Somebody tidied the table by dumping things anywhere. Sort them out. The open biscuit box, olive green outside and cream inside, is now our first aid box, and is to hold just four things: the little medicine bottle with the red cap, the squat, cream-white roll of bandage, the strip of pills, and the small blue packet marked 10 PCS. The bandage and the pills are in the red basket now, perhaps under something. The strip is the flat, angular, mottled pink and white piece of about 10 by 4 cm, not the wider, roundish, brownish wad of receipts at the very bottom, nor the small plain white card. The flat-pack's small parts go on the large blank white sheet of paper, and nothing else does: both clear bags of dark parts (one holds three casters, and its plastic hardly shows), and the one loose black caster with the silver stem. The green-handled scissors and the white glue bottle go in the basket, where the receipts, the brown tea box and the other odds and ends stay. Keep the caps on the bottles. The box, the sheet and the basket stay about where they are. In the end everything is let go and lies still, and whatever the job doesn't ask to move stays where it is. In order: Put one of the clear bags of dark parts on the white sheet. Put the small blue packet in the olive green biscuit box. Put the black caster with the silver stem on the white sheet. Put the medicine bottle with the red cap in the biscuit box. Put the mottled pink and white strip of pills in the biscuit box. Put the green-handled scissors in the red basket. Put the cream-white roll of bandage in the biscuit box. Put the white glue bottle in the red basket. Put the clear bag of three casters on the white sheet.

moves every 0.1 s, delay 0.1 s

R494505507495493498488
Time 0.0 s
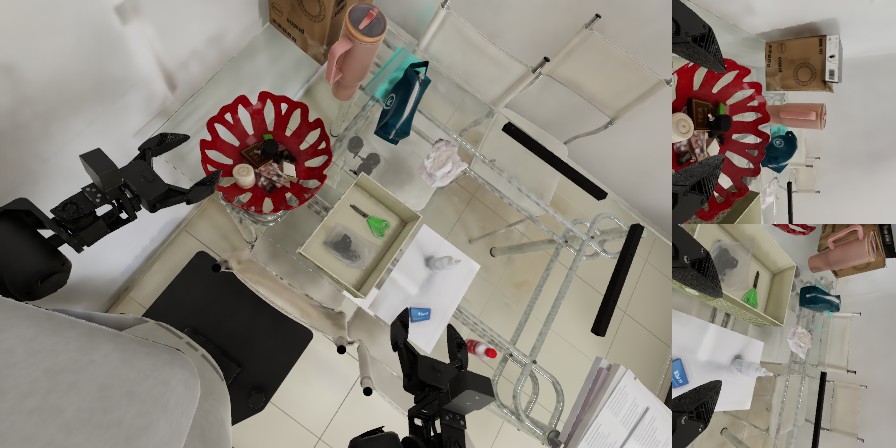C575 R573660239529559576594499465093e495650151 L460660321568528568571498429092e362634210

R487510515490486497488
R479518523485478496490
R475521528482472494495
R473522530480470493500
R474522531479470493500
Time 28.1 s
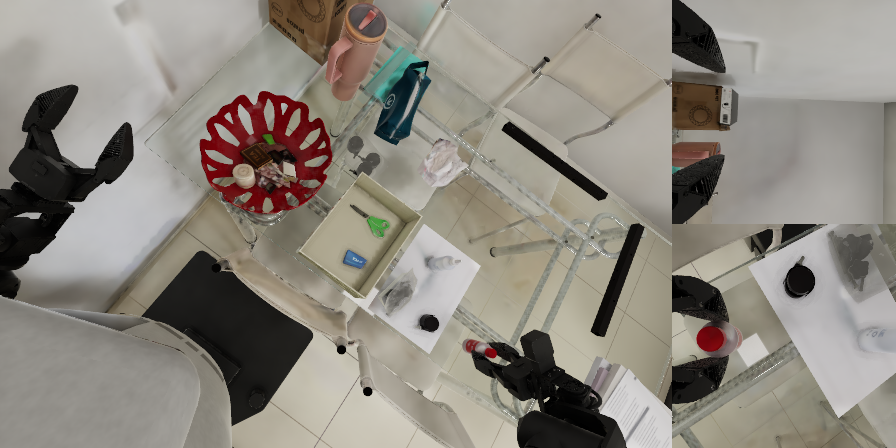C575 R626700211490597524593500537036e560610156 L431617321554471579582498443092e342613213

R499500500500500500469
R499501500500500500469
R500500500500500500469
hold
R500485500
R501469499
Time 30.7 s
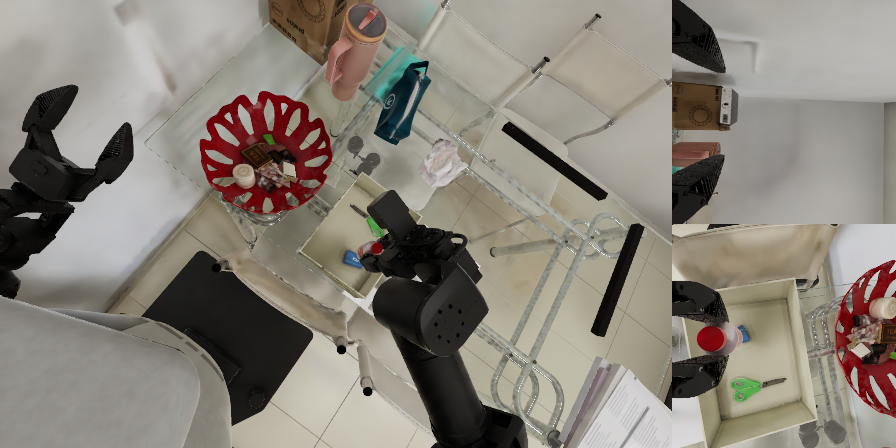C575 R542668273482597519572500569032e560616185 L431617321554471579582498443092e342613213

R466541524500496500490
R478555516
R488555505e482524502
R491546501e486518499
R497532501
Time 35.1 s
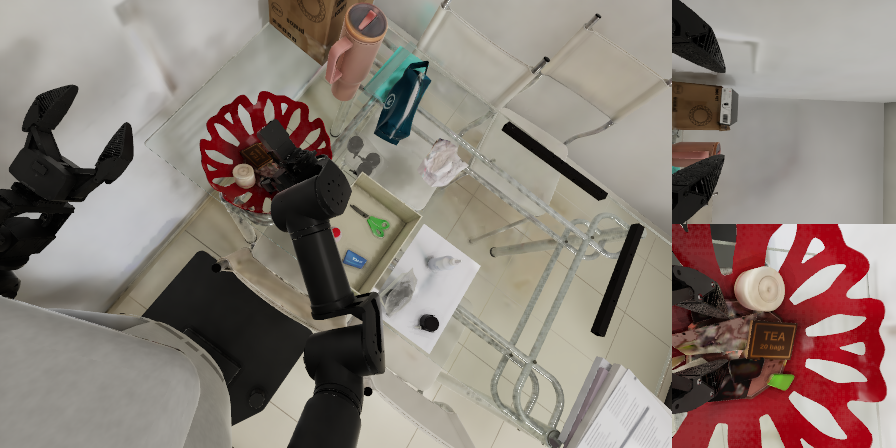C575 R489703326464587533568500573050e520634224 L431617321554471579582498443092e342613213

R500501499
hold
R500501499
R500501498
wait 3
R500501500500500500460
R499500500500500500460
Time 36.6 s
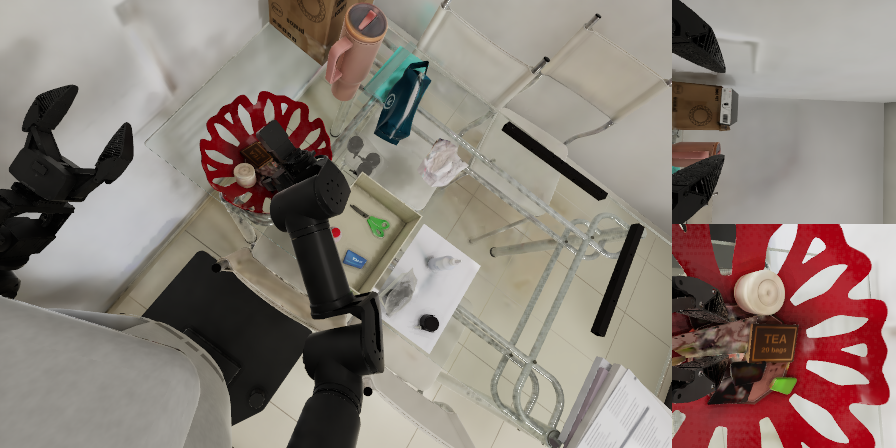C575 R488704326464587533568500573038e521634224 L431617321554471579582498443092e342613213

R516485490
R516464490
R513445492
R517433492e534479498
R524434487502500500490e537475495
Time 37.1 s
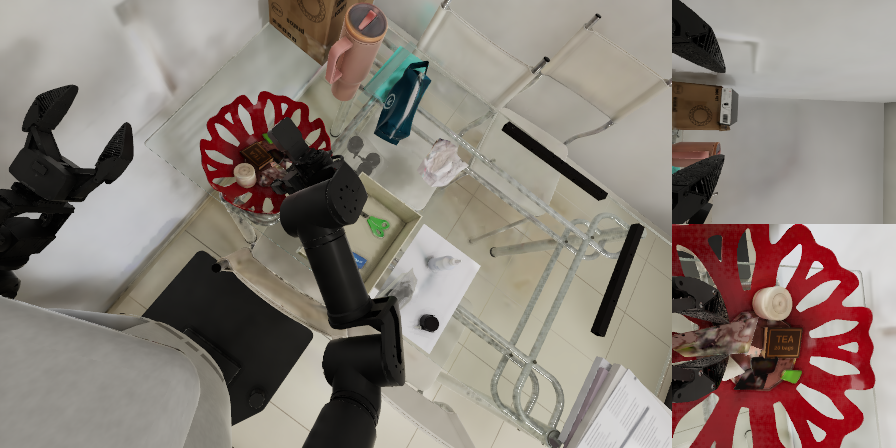C575 R495689319464588531569502573037e530631220 L431617321554471579582498443092e342613213

R540452478501502499490
R547468472501503499490
R556486465499504500490
R555493465499503500490
R556500463499504500490
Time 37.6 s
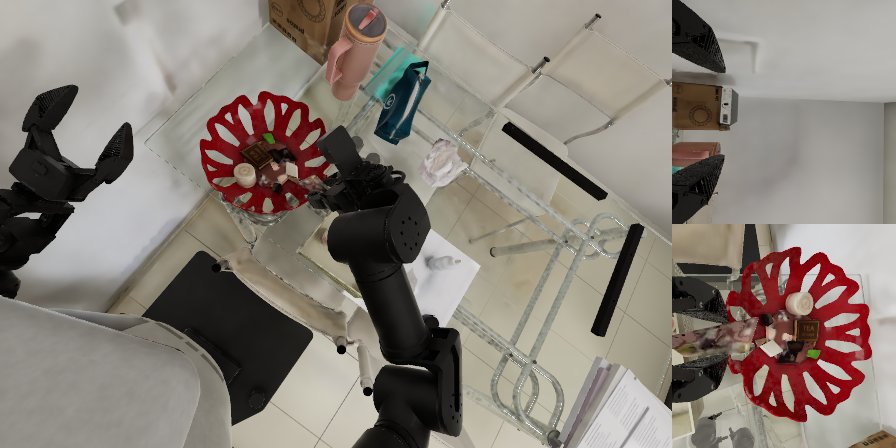C575 R519673305467589532572502569037e547624208 L431617321554471579582498443092e342613213

R555501464499504500490
R549519468499504500490
R542536473499503500490
R522556481498502501490
R510565491
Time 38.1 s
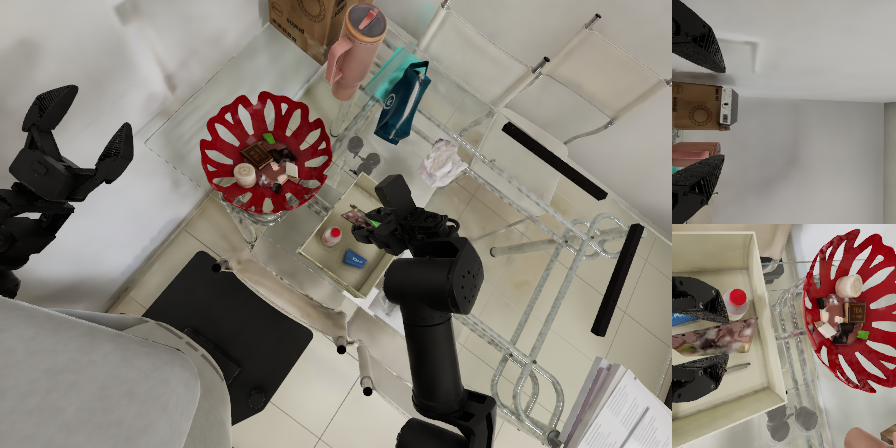C575 R544683289470590533576502565037e554624189 L431617321554471579582498443092e342613213

R498559496e481523496
R498549497e483519500
R497534501
R500525501
R499512501
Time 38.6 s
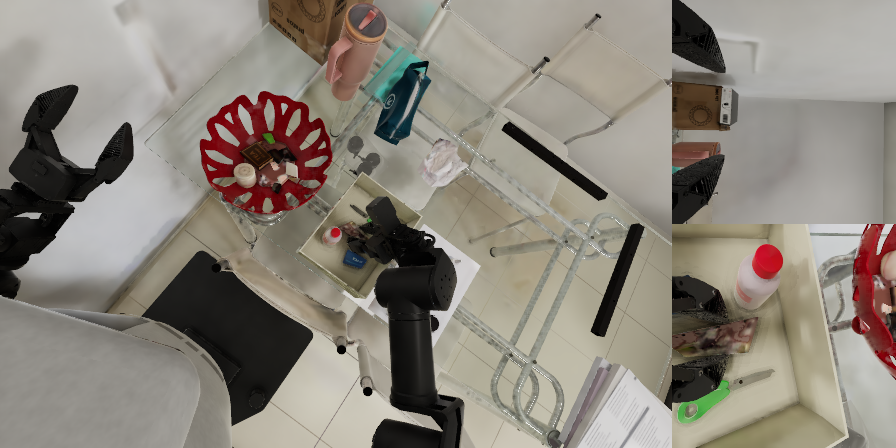C575 R545708288469590532576503565037e548632187 L431617321554471579582498443092e342613213

R498503500
R498500501
R498500501
R498500501
R498500501
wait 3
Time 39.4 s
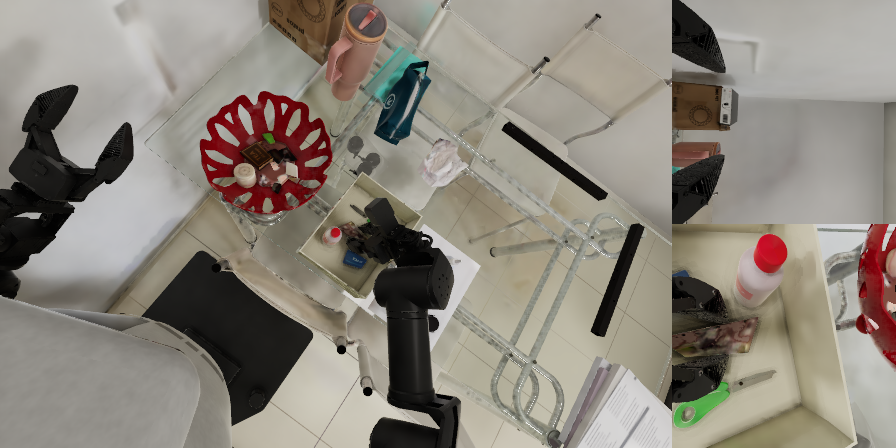C575 R545710288469590532576503565037e547633187 L431617321554471579582498443092e342613213

R500500500500501500518
R500499500500501500518
R500498500501500500515
R501497500501500500507
R504481498
R506466496
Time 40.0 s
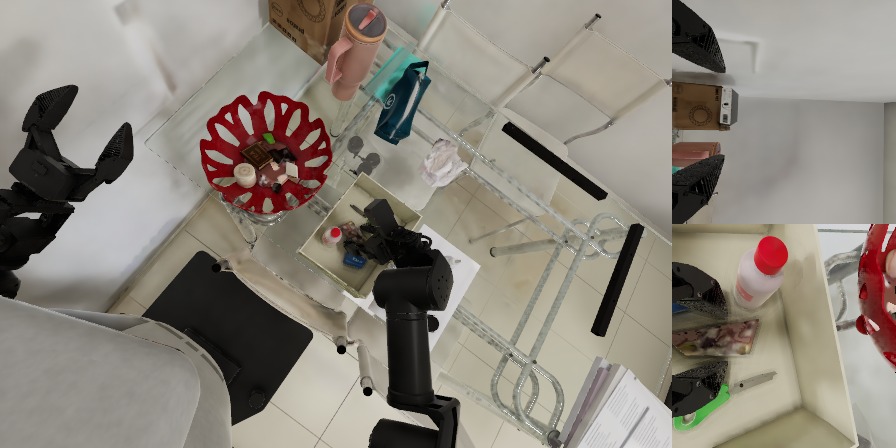C575 R544709287469589532577504564054e547632187 L431617321554471579582498443092e342613213

R509450513501490498500
R509442529501481497500
R510453533502483496500
R509470527501487496500
R504488512500493498500
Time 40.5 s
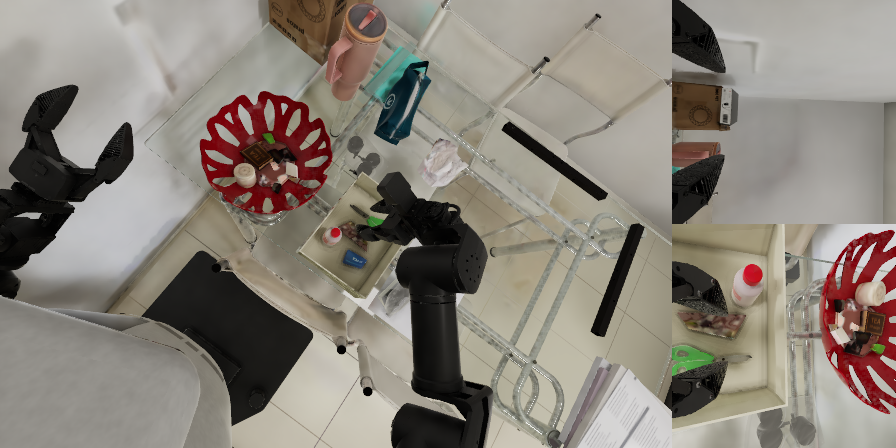C575 R547688295465590525561501580054e553624195 L431617321554471579582498443092e342613213

R503494506
R502499500
R502498500
R501498501
R501498501
R501498501
hold
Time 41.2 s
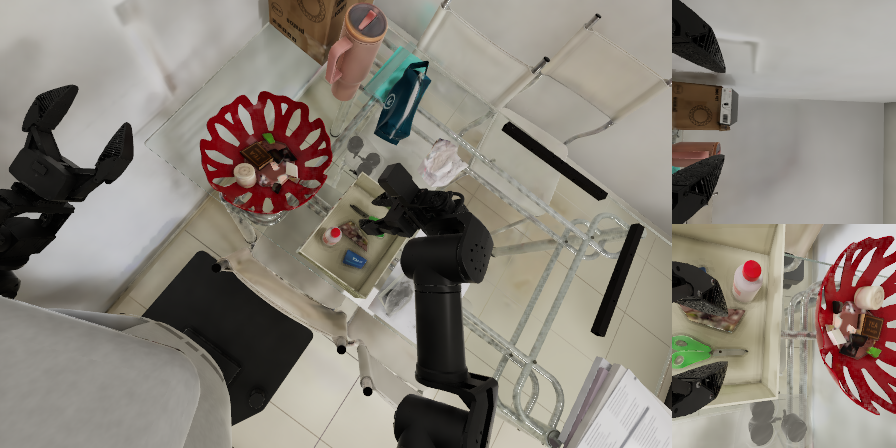C575 R548686297465591524557501582054e554622199 L431617321554471579582498443092e342613213

hold
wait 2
R507512501500501500473
R514524503500502500473
R516537503499503500480
R514544503499503500493
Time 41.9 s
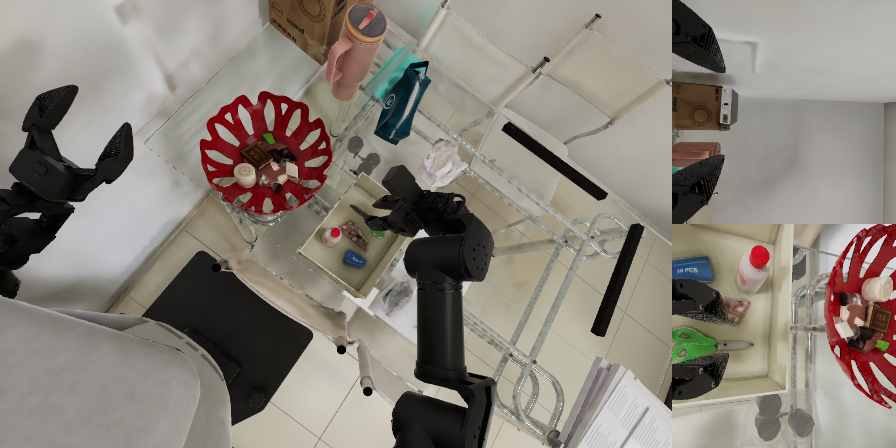C575 R552691299466590525559499581032e553622200 L431617321554471579582498443092e342613213

R506540502
R499532501
R495525502
R495523501
R497514500
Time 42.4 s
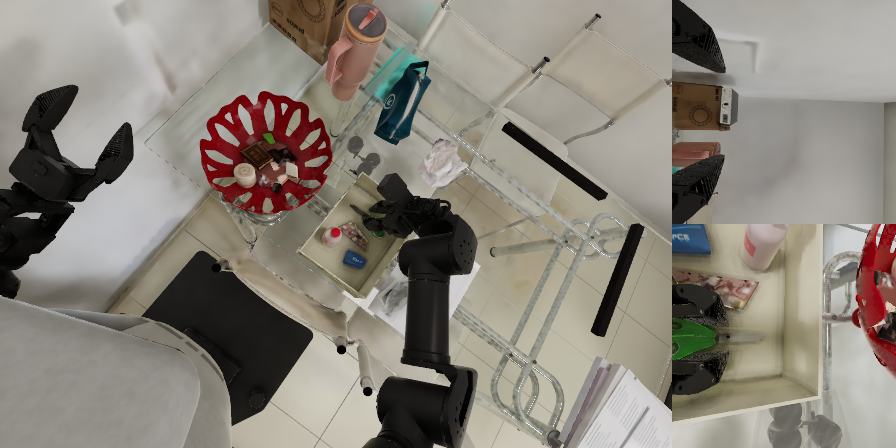C575 R554707301466591526560500580028e548625205 L431617321554471579582498443092e342613213

R498506499
R499502499
hold
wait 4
R500502499500500500473
R500502499500500500473
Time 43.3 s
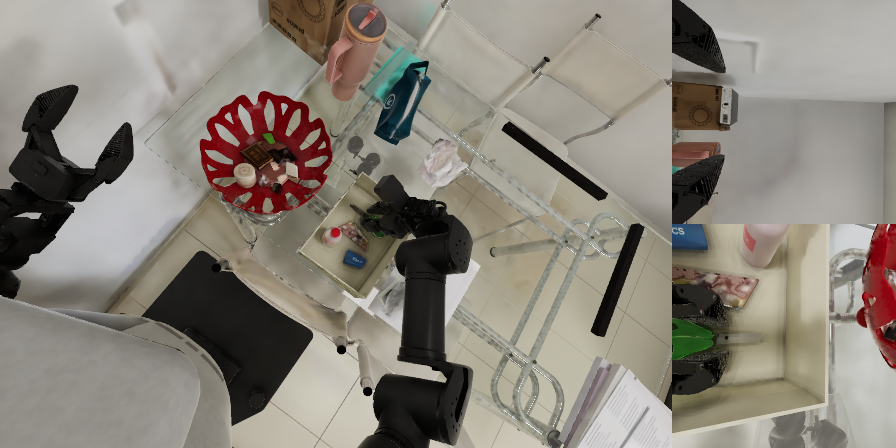C575 R553709301466591526560500580023e547626206 L431617321554471579582498443092e342613213

R500502499499500500482
R500502499499500500490
R501502499499500500490
R501502499500500500490
R500502499
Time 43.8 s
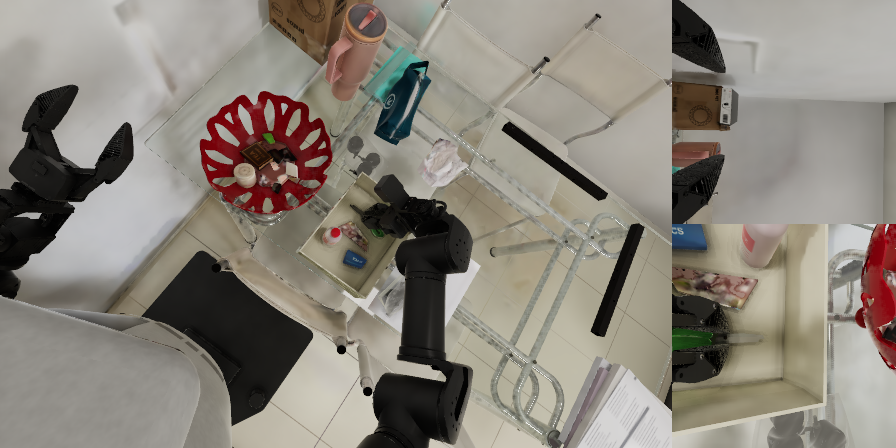C575 R553709301466590526560500580012e547626206 L431617321554471579582498443092e342613213

R500502498
R500502498
R500502498
R500502498
R500502498
R500502498
R500502498
R500502498
R500486498
R500470499
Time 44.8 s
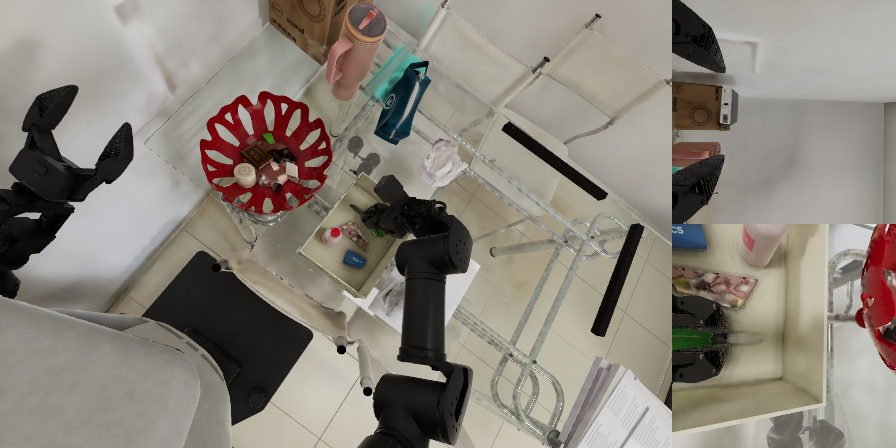C575 R553709300466591525560500580012e548625206 L431617321554471579582498443092e342613213

R501446503
R501432506
R502426507
R500426506
R486432511
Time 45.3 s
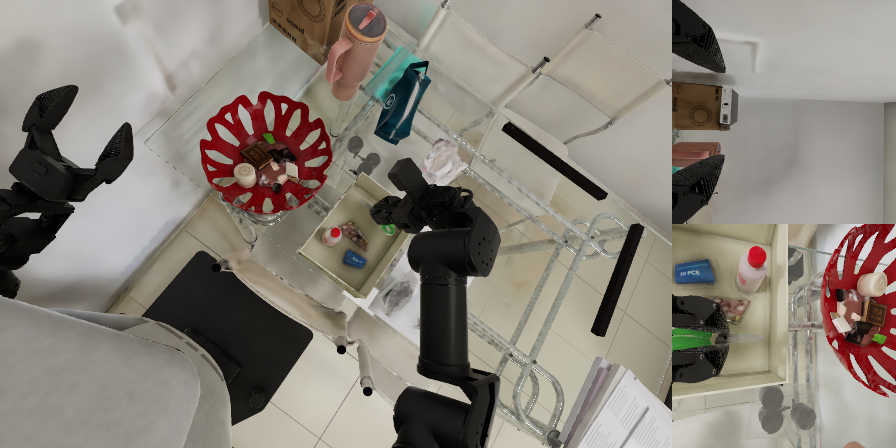C575 R552683299466591524561502579012e553620202 L431617321554471579582498443092e342613213

R473437517
R453458522503497500490
R442477526503496499490
R435492525502496500490
R436494526502497500490
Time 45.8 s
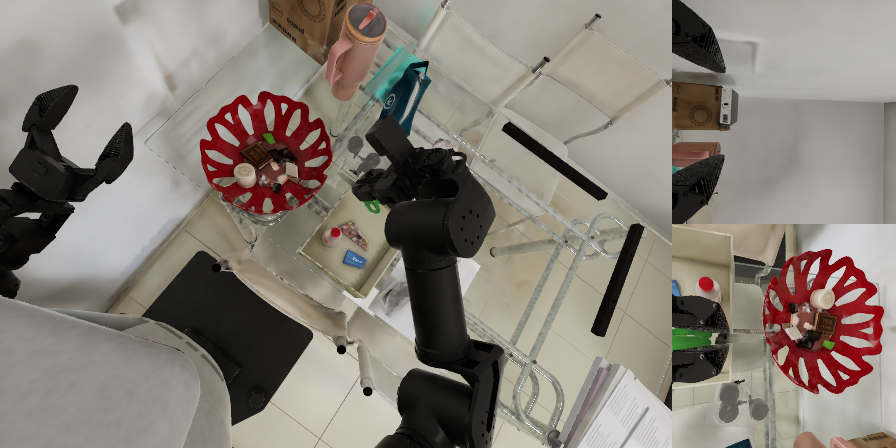C575 R533663308466590526560500580012e552615211 L431617321554471579582498443092e342613213

R437496525502498500490
R436495525502497500490
R436497525502497500490
R439500525502498499490
R447519521
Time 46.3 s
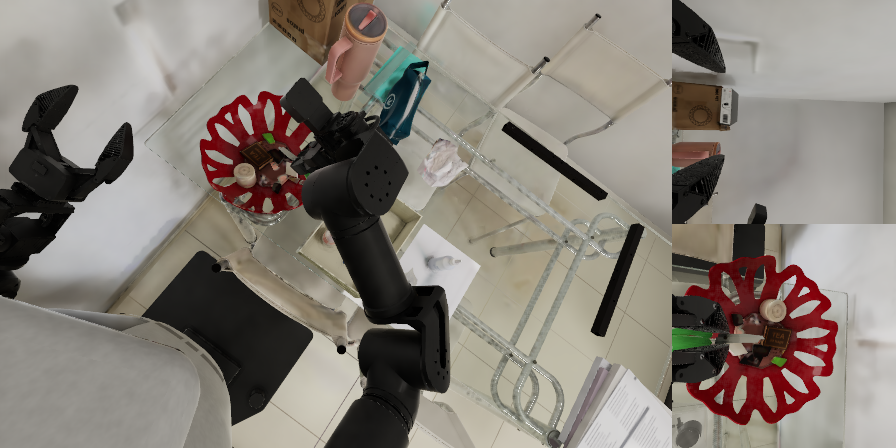C575 R500663321465590527557498582012e538618226 L431617321554471579582498443092e342613213

R455536518501498500490
R475556507
R490564501
R500557498e493514492
R499546497e497508495
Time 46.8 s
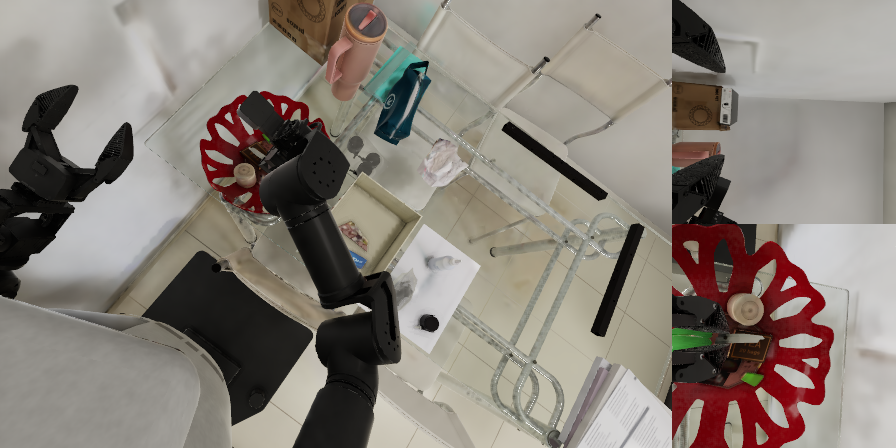C575 R485686327465589528556496583012e524626230 L431617321554471579582498443092e342613213

R502530500
R502524499
R499511501
R499502500
hold
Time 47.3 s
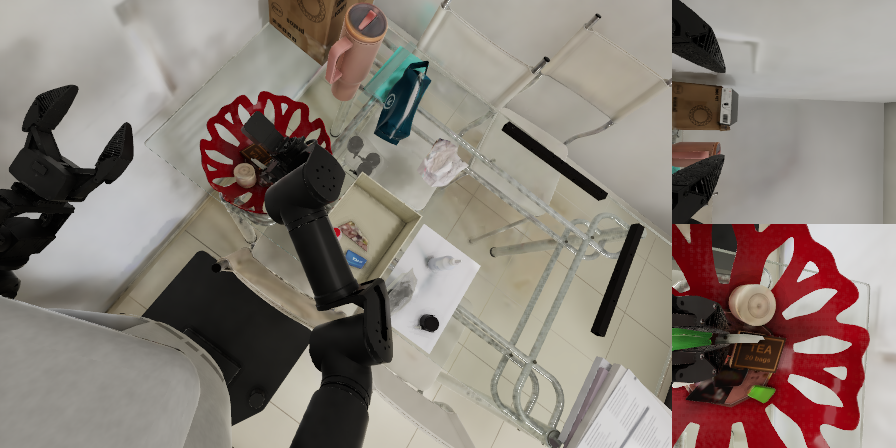C575 R485699327465589528556496583012e522629228 L431617321554471579582498443092e342613213

hold
hold
R500499500500500500540
R501498500500500500540
R501497500500500500540
R500497500500500500524
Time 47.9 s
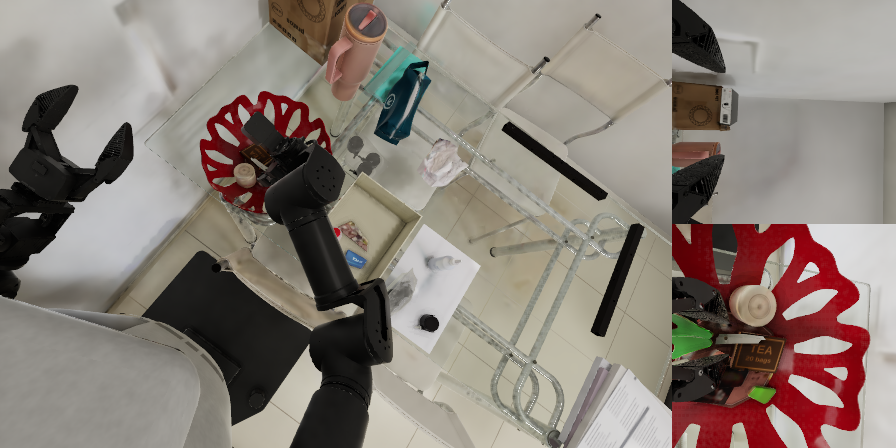C575 R485699326465589527556497583043e522628228 L431617321554471579582498443092e342613213

R502484499501498499512e514491501
R504472497502496498505e521486501
R503467499507484491500
R495470496510473485500
R492478495511470482500
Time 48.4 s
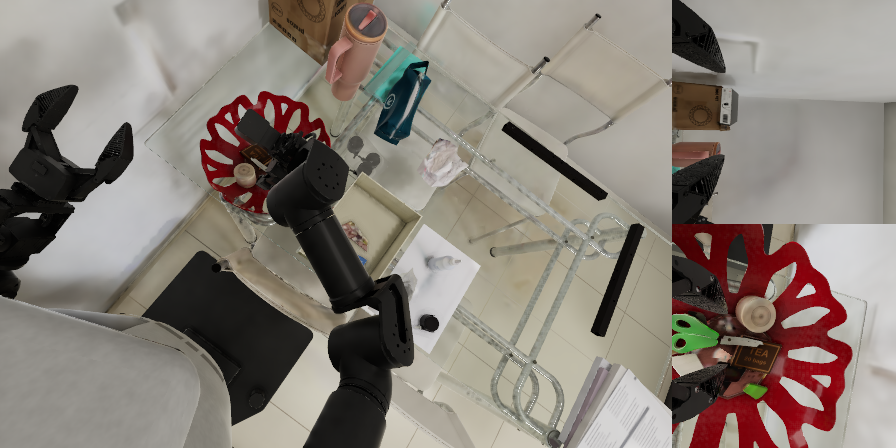C575 R485689325467591527542488590060e529623229 L431617321554471579582498443092e342613213

R491484495511470482500
R491488495510470482500
R491489496510470482500
R491489496510470482500
R492490495510470482500
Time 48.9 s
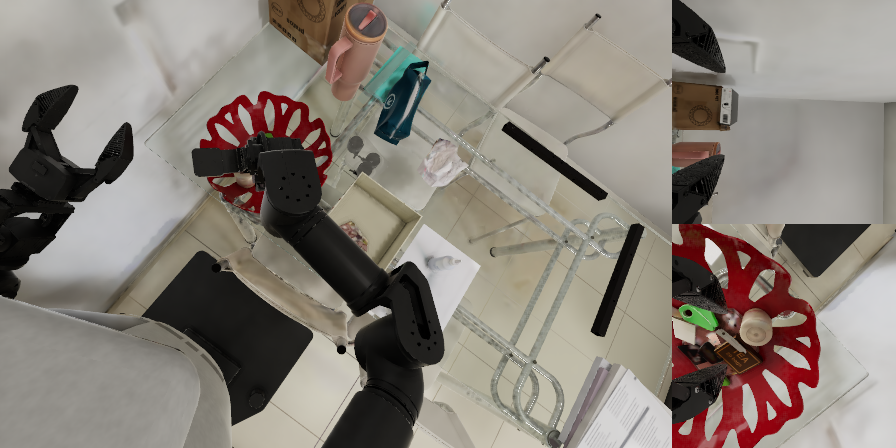C575 R479682322481593530481466592060e537613230 L431617321554471579582498443092e342613213

R492489496510470482500
R492489497510470482500
R491489498510471483500
R491489498510473484500
R493491498508479488500e502489503
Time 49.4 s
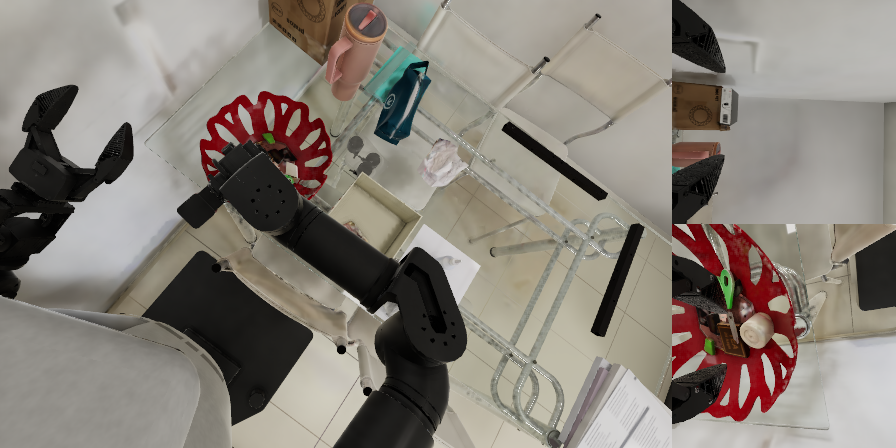C575 R474677320491591540427467560060e540603234 L431617321554471579582498443092e342613213

R495494499505486492500e501495501
R498497500502494497500
R499497501
R499498501
R499498501
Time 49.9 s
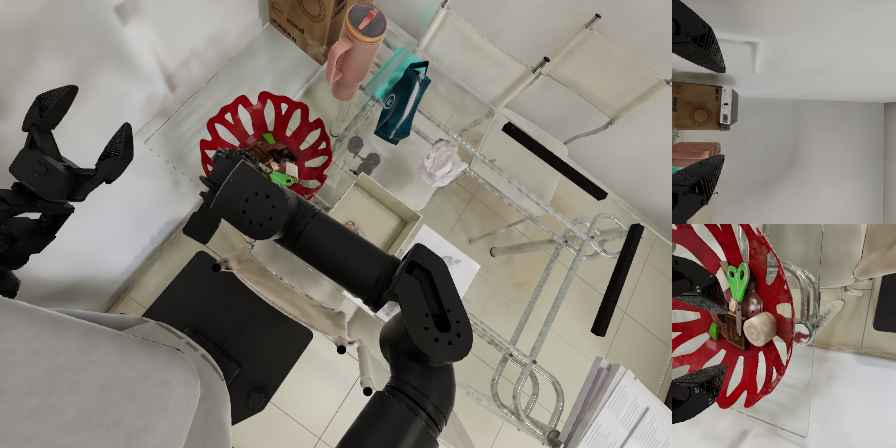C575 R472676319493590544415471545060e540600234 L431617321554471579582498443092e342613213

R499498501
R499498500
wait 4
R500513504500500500508
R499526507500500500508
R499540506499500499506
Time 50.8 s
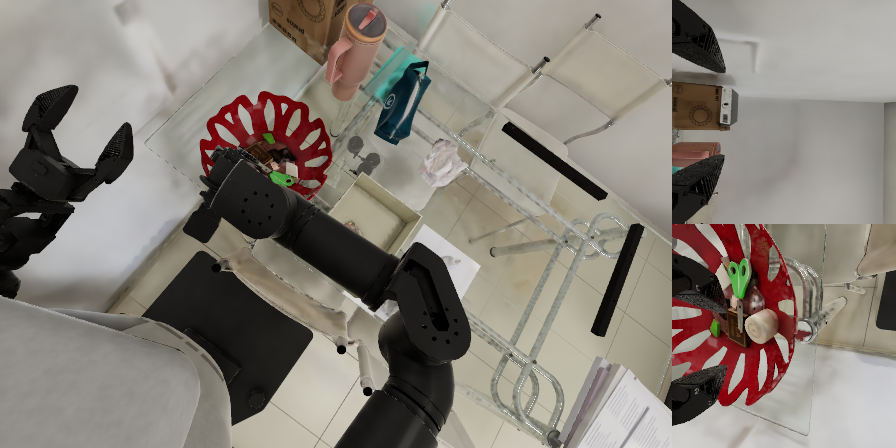C575 R472678321492589545415471544064e539601235 L431617321554471579582498443092e342613213

R498546506
R498540505e484525500
R500533504e487523498
R499526504
R499522504
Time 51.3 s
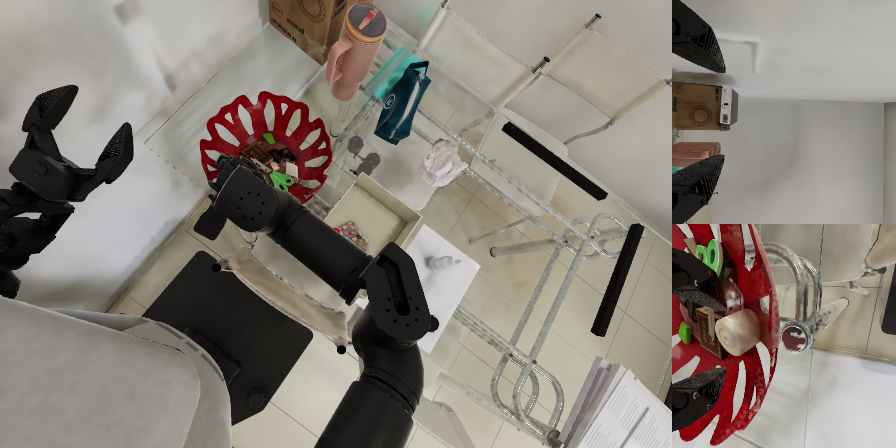C575 R471695325493589544415472544068e532610236 L431617321554471579582498443092e342613213

R499514500
R500506498
R500502499
R500502499
R500502499
R500502499
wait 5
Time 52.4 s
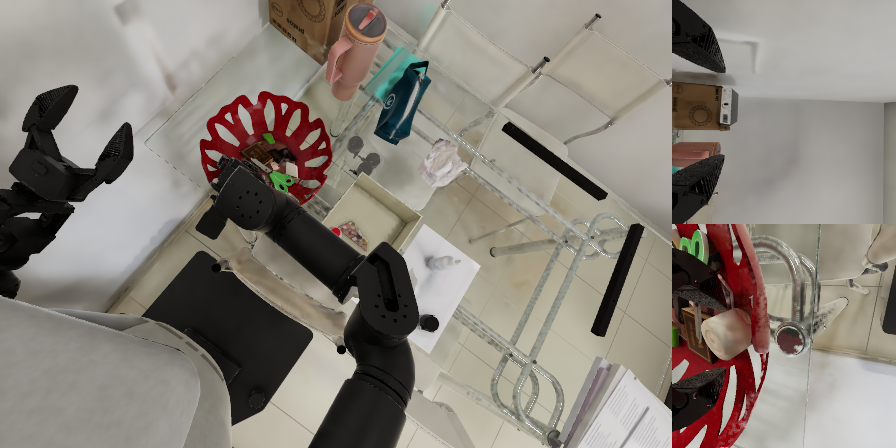C575 R471700325493590544415472544068e530612236 L431617321554471579582498443092e342613213

R500500500500500500460
R500500500500500500460
R500500500500500500460
R500500499500500500460
R500500499500500500460
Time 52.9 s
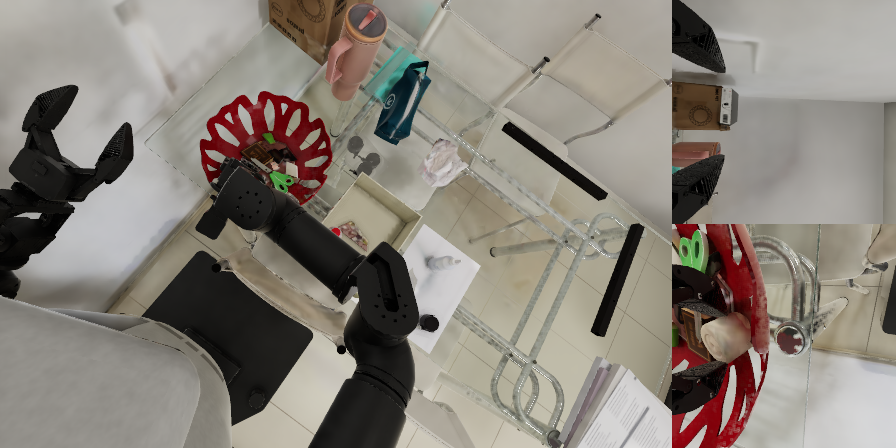C575 R471700325493590544415472544051e530612236 L431617321554471579582498443092e342613213

R500500500500500500460
R500484500
R500468500
R500445504
R502434504
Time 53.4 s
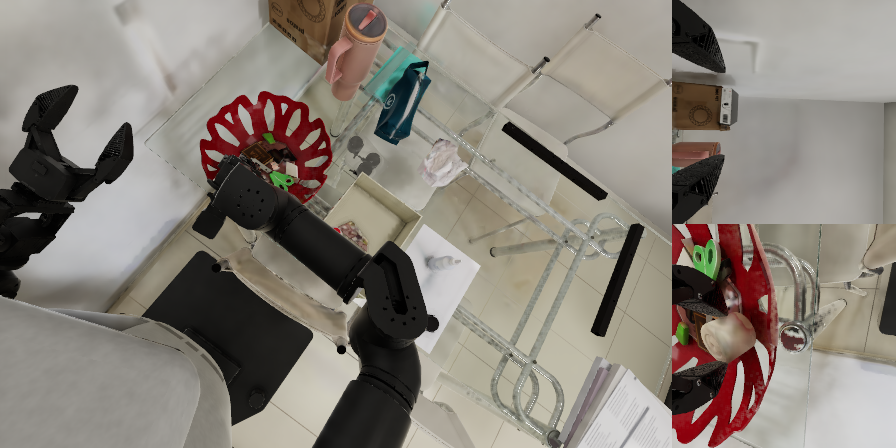C575 R471692324494590543415473545051e533609236 L431617321554471579582498443092e342613213

R517435500502505501490e522486490
R533442495502510501490e527492482
R549465488501515501490
R557482484501517501490
R562494481501519501490
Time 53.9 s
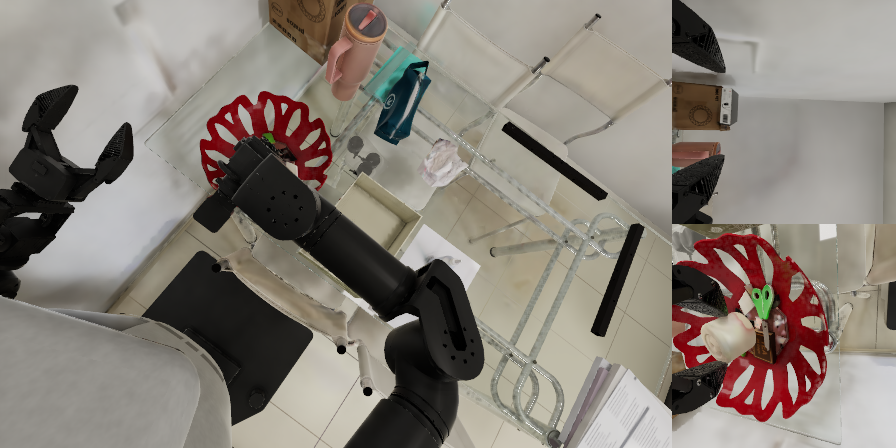C575 R488668321501590544424472558051e545603228 L431617321554471579582498443092e342613213

R562498481501519501490
R561499481500518500490
R562498481500518500490
R562497482501518501490e515507467
R564498482501519500490e513508467
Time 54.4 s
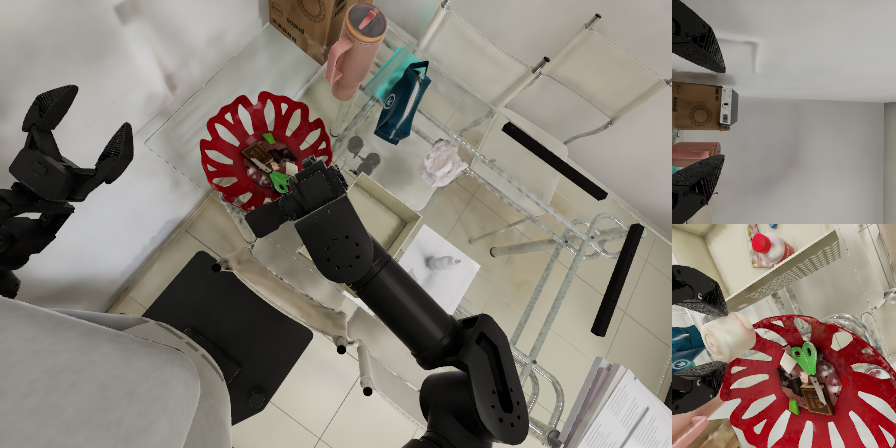C575 R521667311516590542448471581051e557604211 L431617321554471579582498443092e342613213

R563501481500519501490
R562501481500519501490
R558516484501517500490
R551533486501515500490
R530554489499509500490
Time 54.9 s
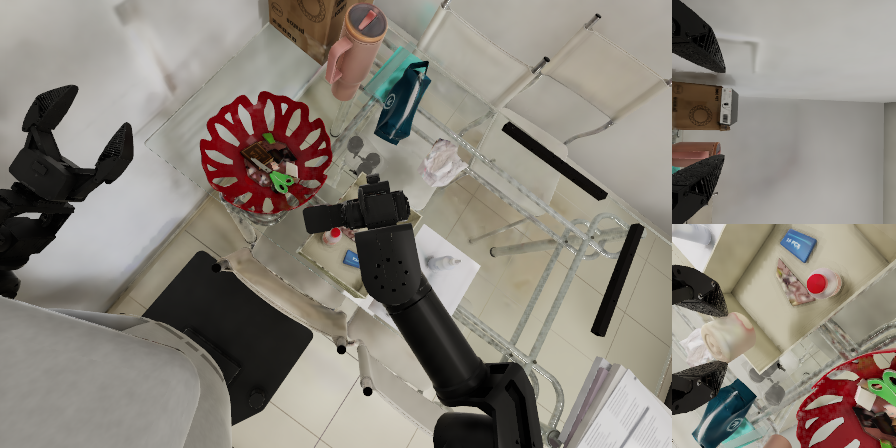C575 R552671302528589536477470593051e562607198 L431617321554471579582498443092e342613213

R514564493499504500490
R501558496e486527500
R500547496e487524501
R499533500
R501525500
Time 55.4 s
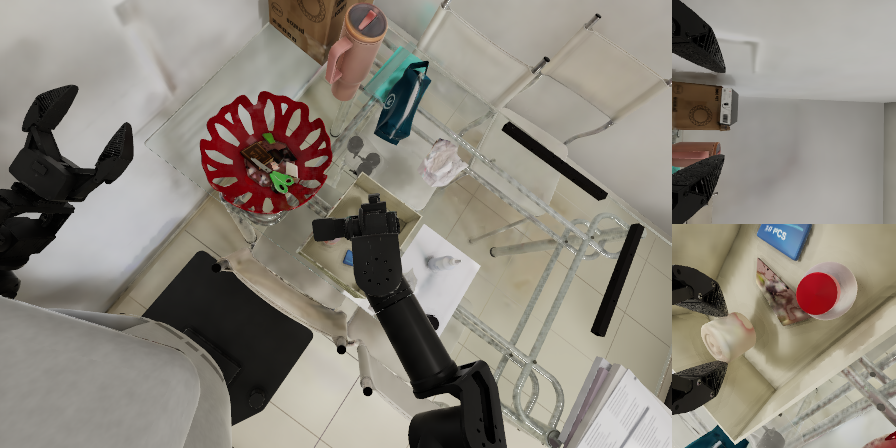C575 R558698300530589534483470594051e557617197 L431617321554471579582498443092e342613213

R501512501
R500504500
hold
hold
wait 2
R500498501500500500518
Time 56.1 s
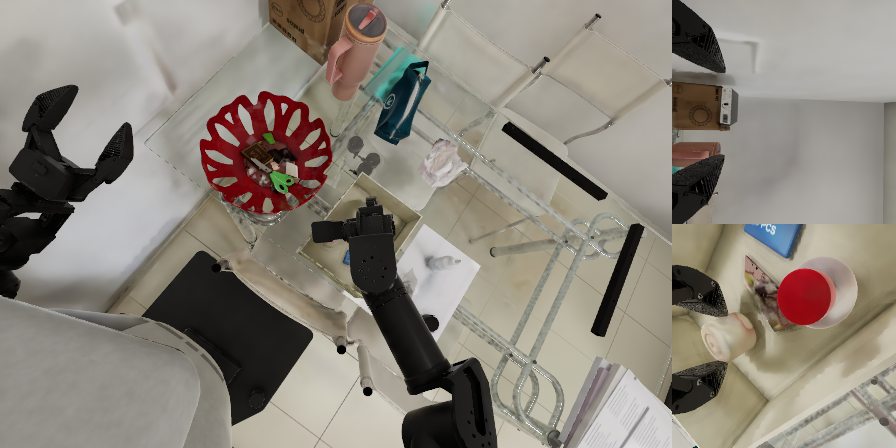C575 R558702299530589533483471594051e556619197 L431617321554471579582498443092e342613213

R500498500500500500518
R500497500500500500515
R500497500500500500506
R498483498
R496469495
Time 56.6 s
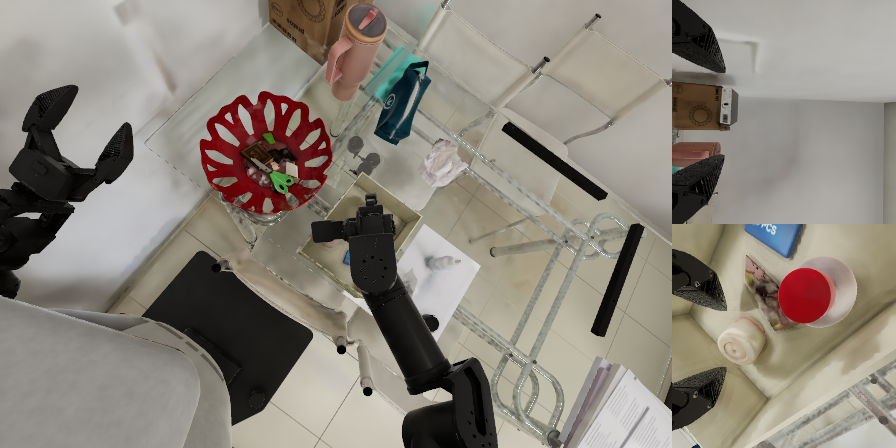C575 R558701299530590533483471594067e556618197 L431617321554471579582498443092e342613213

R502451489500501498500
R508442481498502496500
R529454473495504492500
R545469468493506488500
R555482461491507486500
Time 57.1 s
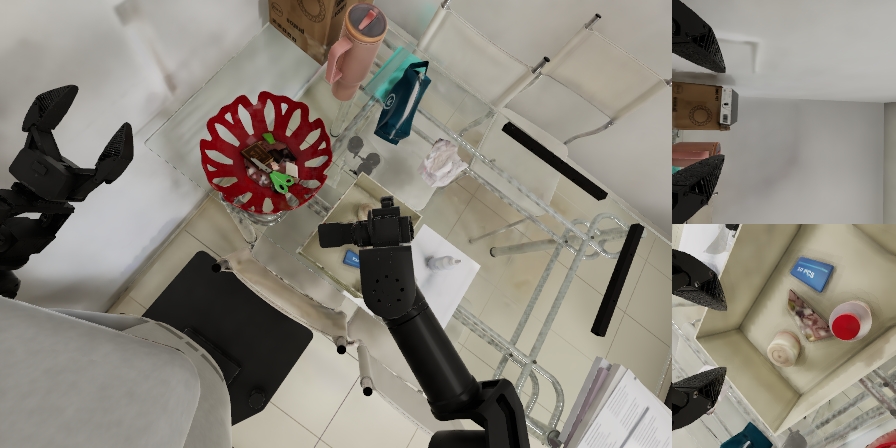C575 R566680289539588526486478597067e562610191 L431617321554471579582498443092e342613213

R553485461491506487500
R553487461490507487500
R552487463491507487500e504492487
R539490472493505491500
R529493479495505494500
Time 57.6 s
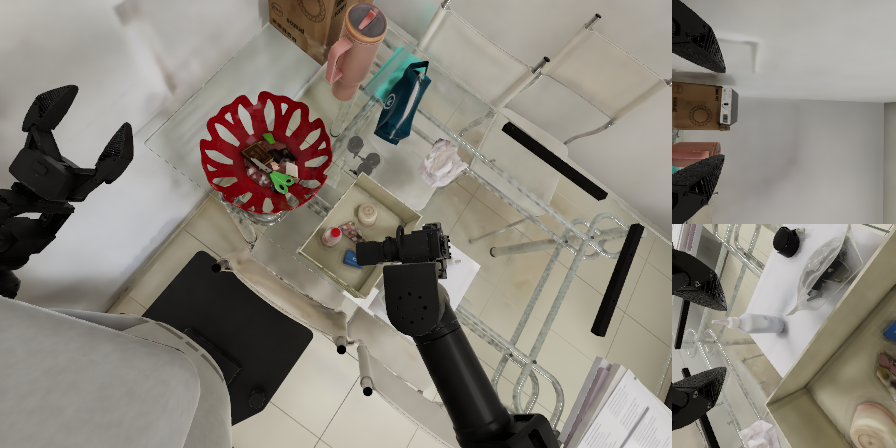C575 R592672270561579506494497600067e566604184 L431617321554471579582498443092e342613213

R514496490498502497500
R505499496
R500500499
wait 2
R504513500
R509526500
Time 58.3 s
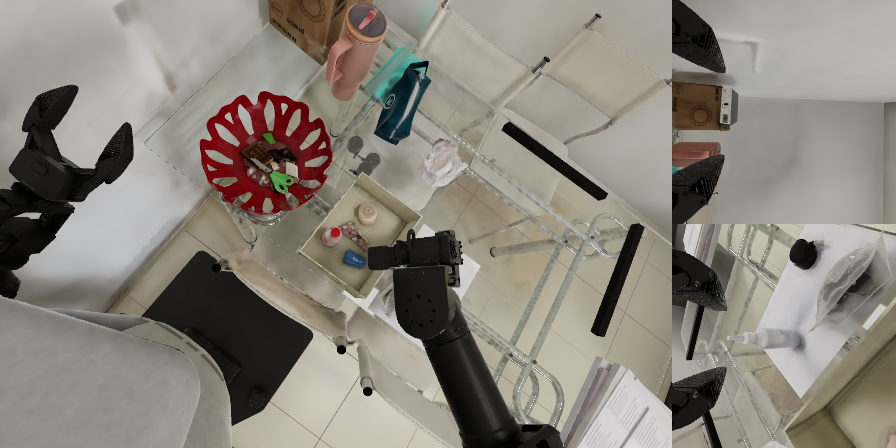C575 R598671267564577503496499600067e566603182 L431617321554471579582498443092e342613213

R513538497
R514542497
R512536496
R510530496
R508524498
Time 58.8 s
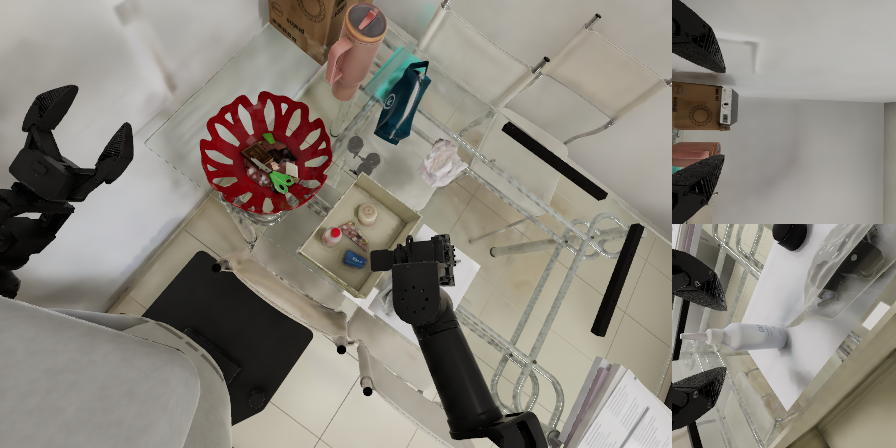C575 R604688267564577503496499600067e564608184 L431617321554471579582498443092e342613213

R507521498
R504512498
R501505497
R500502499
R500502499
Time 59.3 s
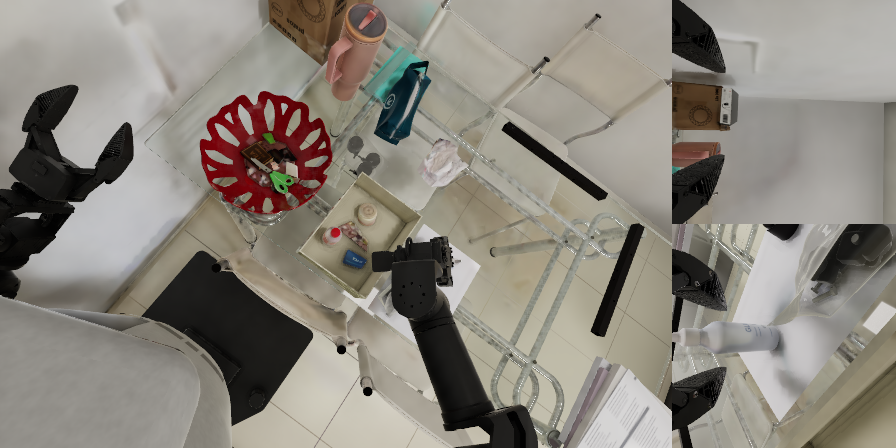C575 R606694267564577502497500600067e563611186 L431617321554471579582498443092e342613213

R500502499
R499502499
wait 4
R500500499500500500460
R500500499500500500460
R500500500500500500460
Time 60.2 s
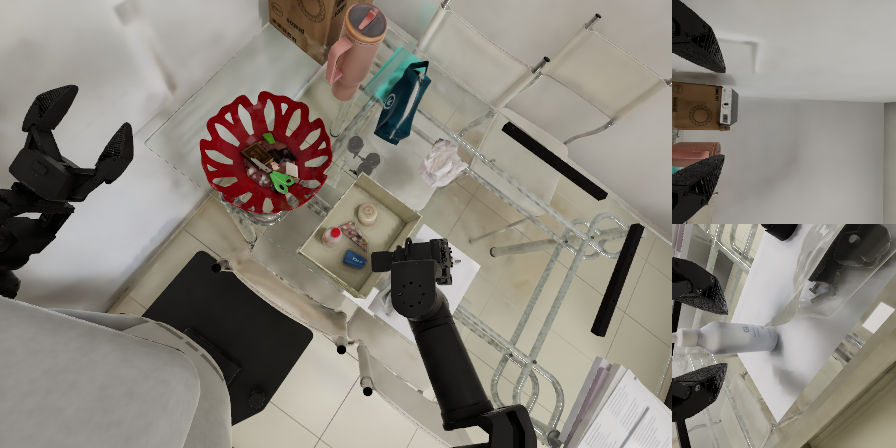C575 R606695267564577502497500600049e563611186 L431617321554471579582498443092e342613213

R500500500500500500461
R500500500500500500464
R500500500500500500464
R500483500500500500464
R500467500
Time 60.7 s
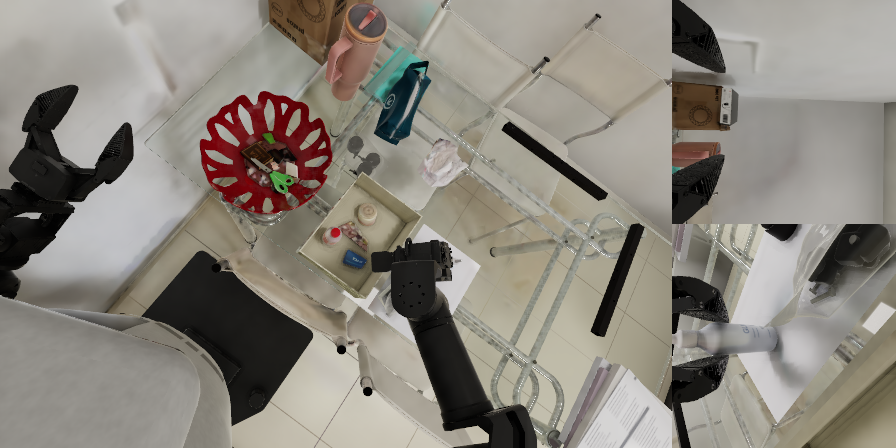C575 R606694266564577502497501600038e563610186 L431617321554471579582498443092e342613213

R501444505
R499431506
R483434515505501504490
R467443521507502509490
R450465528508503514490
